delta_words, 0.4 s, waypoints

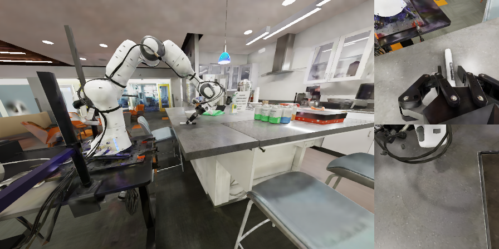R -2 209 829, -72 69 10, 14 1 99, 41. Camera 229, -1 27 96, 100 4 0

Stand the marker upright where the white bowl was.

R right 1 down 5 away 2 cw 1 tipright 1 close 41
